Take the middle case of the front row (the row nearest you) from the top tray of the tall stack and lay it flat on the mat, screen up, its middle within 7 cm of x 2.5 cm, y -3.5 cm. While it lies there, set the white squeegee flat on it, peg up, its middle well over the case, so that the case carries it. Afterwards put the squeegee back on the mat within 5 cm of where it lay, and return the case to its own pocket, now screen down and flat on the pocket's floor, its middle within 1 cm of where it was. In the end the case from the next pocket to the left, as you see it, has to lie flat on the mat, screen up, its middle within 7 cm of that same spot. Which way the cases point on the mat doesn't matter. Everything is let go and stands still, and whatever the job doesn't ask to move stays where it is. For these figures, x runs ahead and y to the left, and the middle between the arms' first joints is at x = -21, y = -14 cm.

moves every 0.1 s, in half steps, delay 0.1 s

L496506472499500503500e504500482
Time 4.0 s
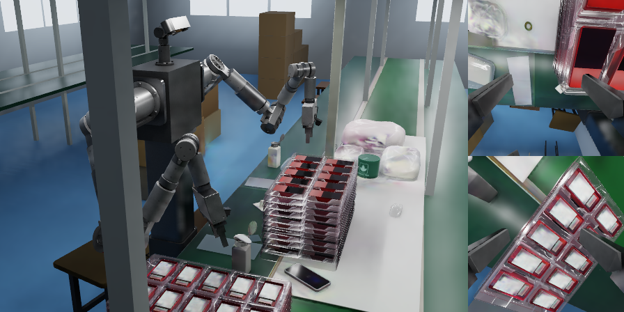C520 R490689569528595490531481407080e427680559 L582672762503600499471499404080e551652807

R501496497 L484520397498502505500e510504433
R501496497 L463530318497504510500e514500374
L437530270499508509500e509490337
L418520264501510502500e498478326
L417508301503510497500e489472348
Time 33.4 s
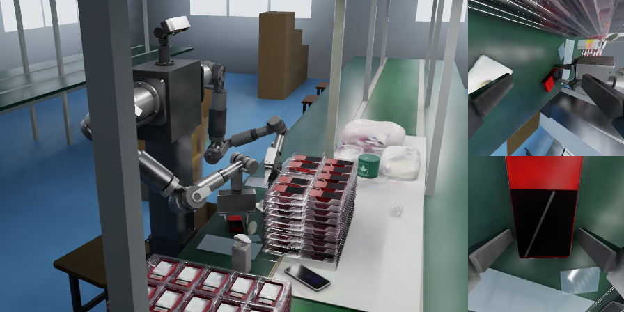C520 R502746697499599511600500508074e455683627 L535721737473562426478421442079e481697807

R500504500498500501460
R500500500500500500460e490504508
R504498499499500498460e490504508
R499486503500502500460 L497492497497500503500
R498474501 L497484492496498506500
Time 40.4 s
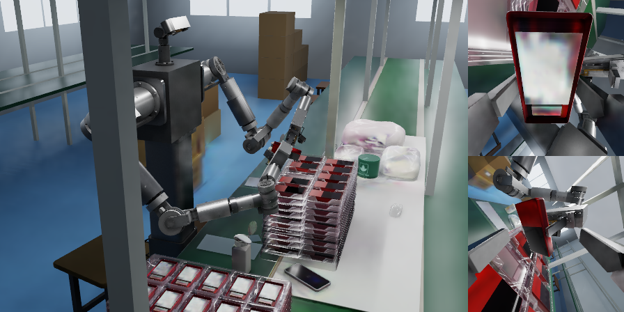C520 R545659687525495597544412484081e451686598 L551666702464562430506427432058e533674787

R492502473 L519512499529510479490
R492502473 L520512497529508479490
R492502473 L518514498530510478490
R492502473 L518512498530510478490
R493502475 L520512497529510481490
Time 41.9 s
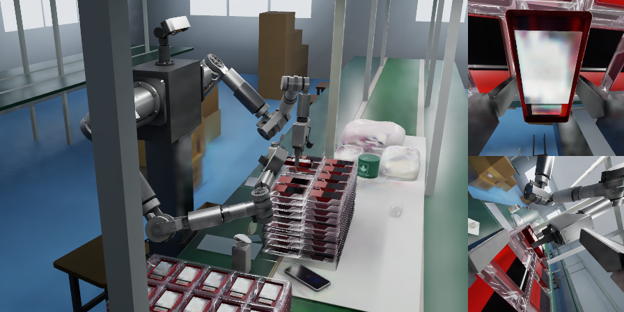C520 R540659672526495597544412484081e445687589 L563678703494599491470490405058e551648771

R497502491 L504508499507502495490
R497500492 L502508499507502495490
R497500492 L502508499507502495490
R497500492 L502506499506502498490e506488500
R499500492 L502506499506502498490e507488502
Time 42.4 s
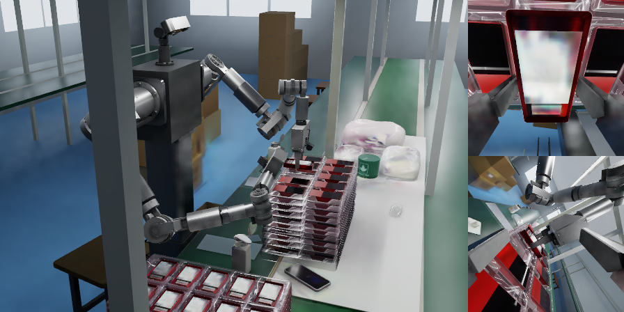C520 R539659670526495597544412484081e444687588 L564680702499600498468497405058e552647768

R501500496 L503504503
R499502496 L500504500
R498500494 L500504500
R498500494 L500504500
R499500496 L500504500
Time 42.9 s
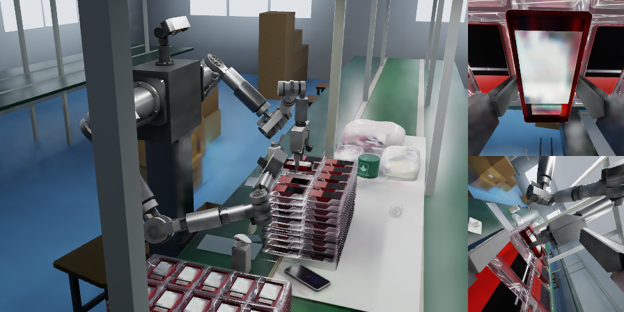C520 R539659669526495597544412484081e444687587 L563680702500600500466499406058e552646768

R499502496 L500504500
R499500496 L500506500
R499500496 L501506502
R498500494 L500506500
R498500494 L500504500
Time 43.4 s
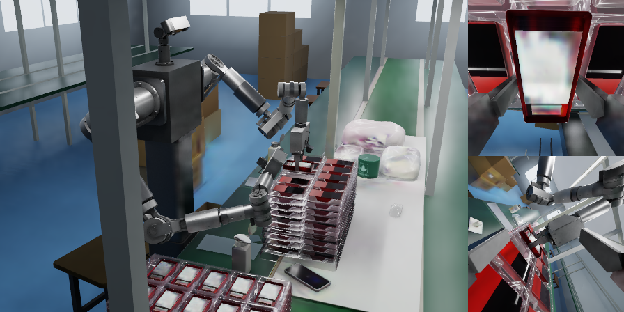C520 R538659668526495597544412484081e443687587 L563681702500600500467499406058e552646768

R499500496 L500504500
R499502496 L500506500
L501504502
hold
hold
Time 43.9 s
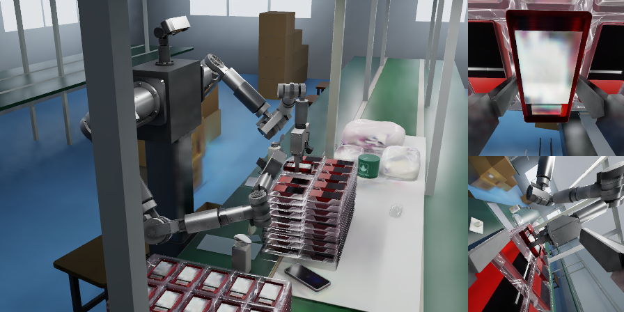C520 R538659667526495597544412484081e443687586 L564682702500600500467499406058e552647769

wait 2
L503510497498500501490
L505520496496498501490
L503526501
L501528502
L499520503
L499512503e488518496
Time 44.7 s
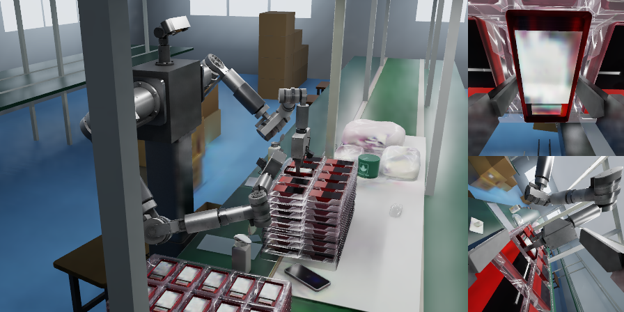C520 R538659667526495597544412484081e443687586 L564688701499600498468498405058e551649770

L500512500e487518494
L497510497499500503519
L497506499500500500519
L500504500500500500512
hold
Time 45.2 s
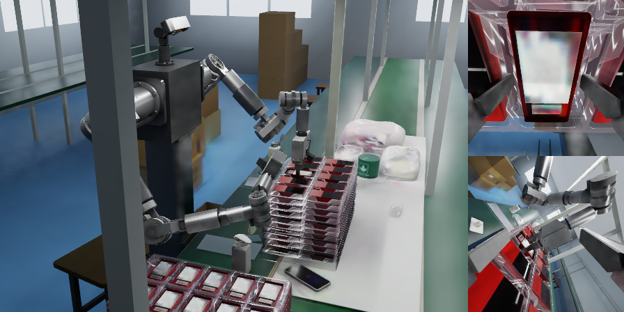C520 R538659667526495597544412484081e443687586 L565690702499600499468499405077e550652770

L500488500
L500476500
L500476500
L502480499
L506474511
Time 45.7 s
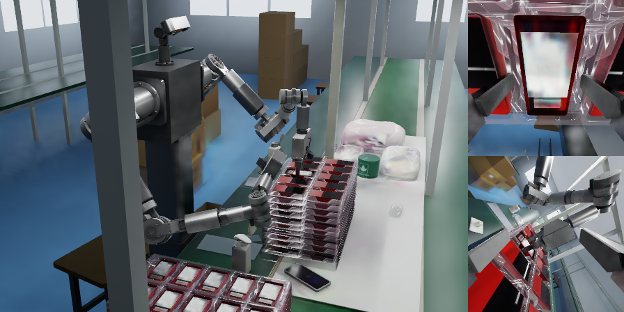C520 R538659667526495597544412484081e443687586 L565688703499600499468499405077e550650770

L509468524
L519462546501500497500
L526456565
L527456569
L528458564501500497500
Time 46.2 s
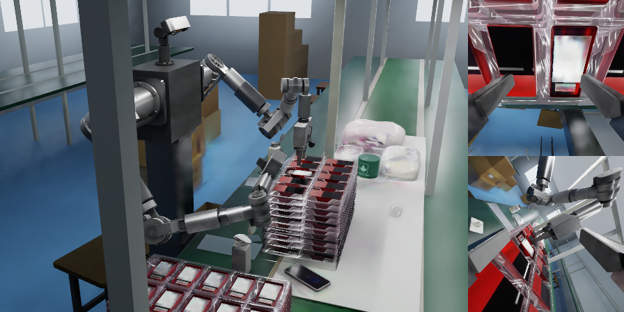C520 R538659667526495597544412484081e443687586 L568678713499600499467499406077e553647775

L522470547
L514480531e519470540
L505490515e515474529
L508496510
hold
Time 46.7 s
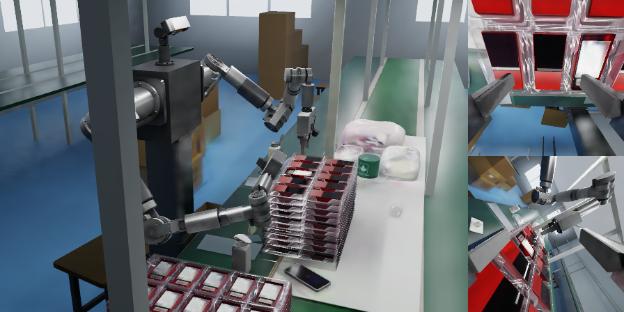C520 R538659667526495597544412484081e443687586 L572672723500600500467500406077e557642784

hold
hold
L499512498
L499524498
L498526501
L498526501e501502515
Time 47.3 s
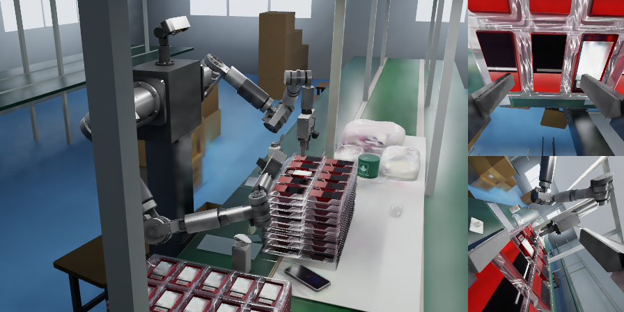C520 R538659667526495597544412484081e443687586 L572674722500600500468500405077e557643785

L497528499e502502516
L501530502
L498530501
L498530501
L498522501
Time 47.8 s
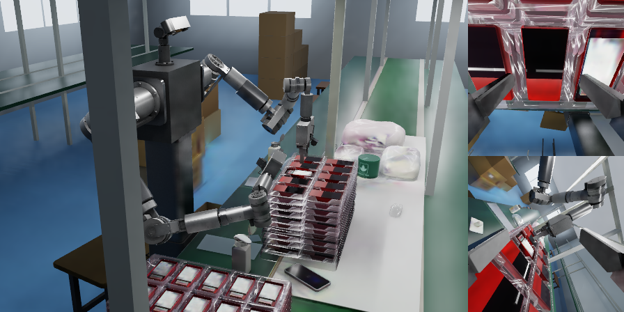C520 R538659667526495597544412484081e443687586 L571681721500600499467499406077e556645787

L498522501
L500526500
L499528503
L499524503
L499520503500500500494
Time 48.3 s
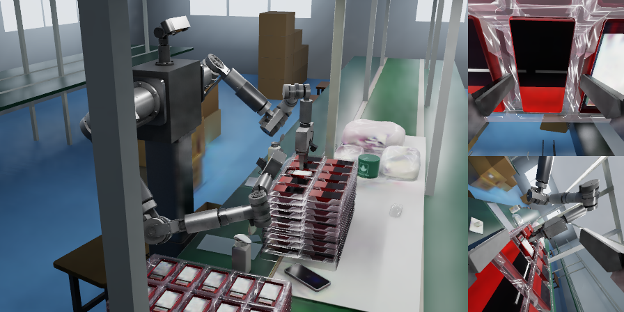C520 R538659667526495597544412484081e443687586 L571687721500600499466499406077e554649788

L498518501501500502494
L500510500501500502460
L501504502502500499460
L500500500500500500460e496508495
L500500500500500500460e494508496
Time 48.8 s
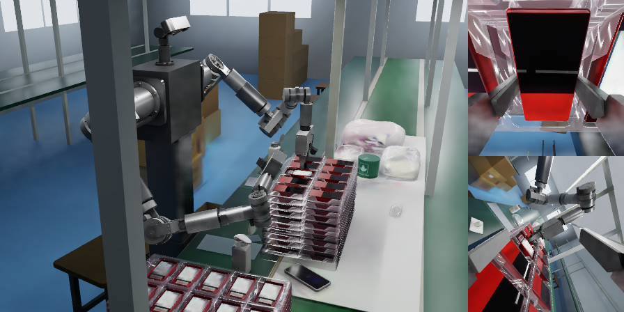C520 R538659667526495597544412484081e443687586 L571690721500600499467499406058e554650789

L500490500500500500460
L500478500
L499466498
L501460497
L492472495
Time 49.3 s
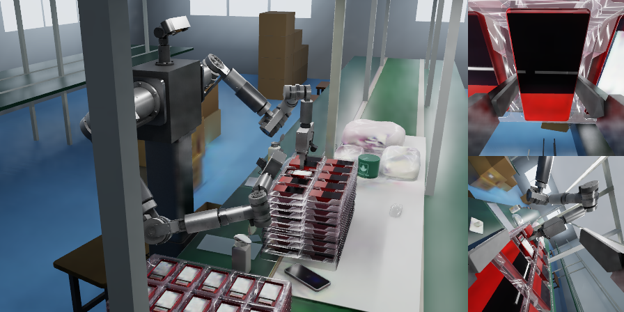C520 R538659667526495597544412484081e443687586 L571687722500600501467501406058e554649788

L480484492
L474490493500502500490
L483494494
L483494494500504500490
L478492493500508500490
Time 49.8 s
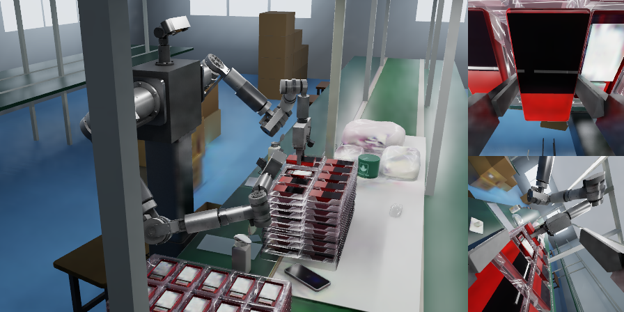C520 R538659667526495597544412484081e443687586 L567682721500600500467500406058e554648785

L476490492500508500490
L476488492500508500490e506490498
L475488490498508501490e506488500
L479488495499508498490
L482492496499506498490
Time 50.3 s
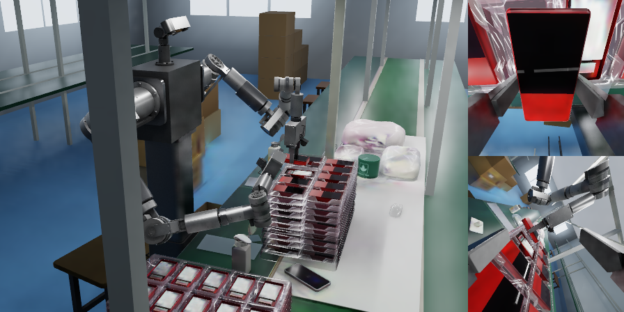C520 R538659667526495597544412484081e443687586 L560680718499600500459500409058e555647783

L455474487500514500490
L426454478500524500490
L419446470497528499490
L419446470498530501490e509458450
L418446473500530500490e511448449
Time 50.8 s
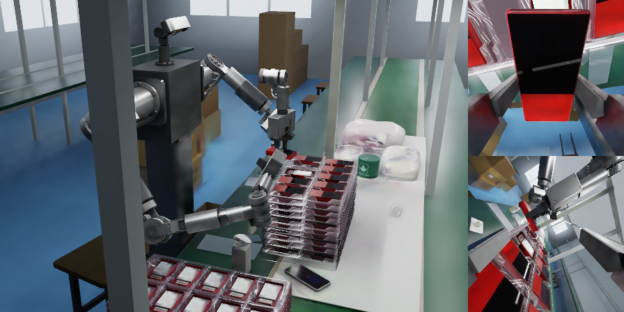C520 R538659667526495597544412484081e443687586 L544671715499600501444500417058e555644774

L423444475499528498490
L426450474497520499490
L432454476499512498490
L449466482499506498490e501458461
L467476484e505462479
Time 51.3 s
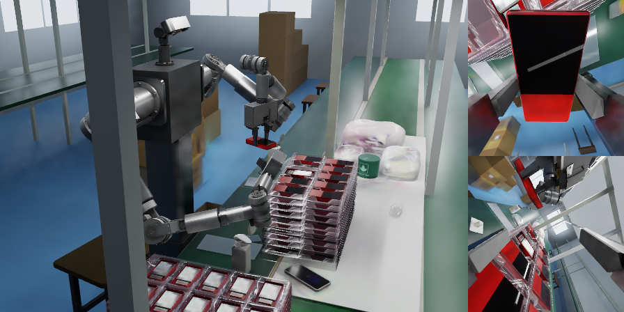C520 R538659667526495597544412484081e443687586 L524658708499600501430500429058e555634760

L487488494
L497496497
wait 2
L501504497e498506501
L501516491499500503490e494520502
L500532483495498504490e488538502
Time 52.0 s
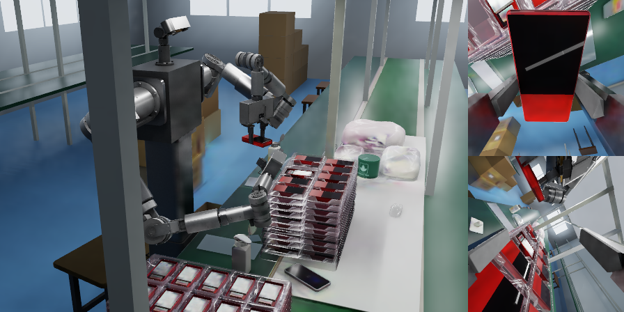C520 R538659667526495597544412484081e443687586 L522656707500600500430500429058e555631757

L498546477496496506490e480556503
L497562474496496508490e471572502
L495576470494496506490e462586506
L492588471494496506490e452596509
L487598475495496508490e440602511
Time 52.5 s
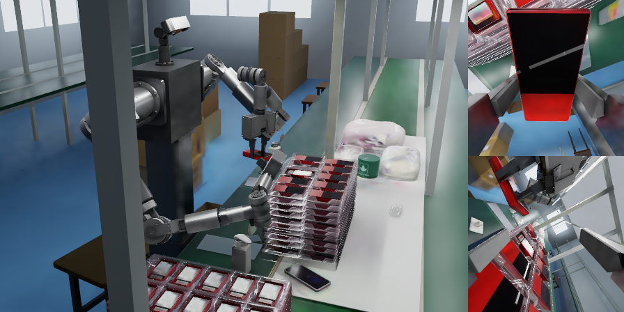C520 R538659667526495597544412484081e443687586 L523671700497600494432493427058e548647758

L484606478496494508490e431606515
L477612485498494507490e421604516
L470616494499496504490e409602518
L467616502503494501490e401596521
L457614509505496502490e396586523
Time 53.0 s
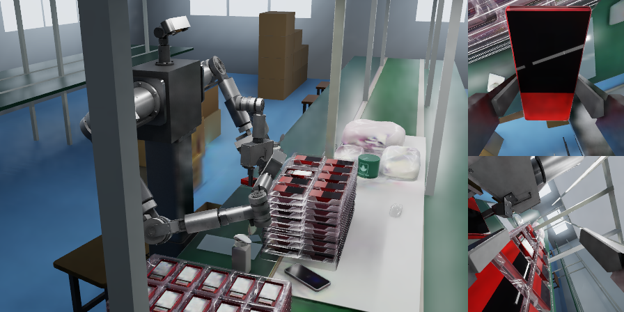C520 R538659667526495597544412484081e443687586 L520699695495599490436489424058e528673762

L453608517505498502490e393578526
L449600523506498500490e391568529
L446592528508500499490e395558528
L447580530508500499490e401546526
L450568531508500499490e407536525
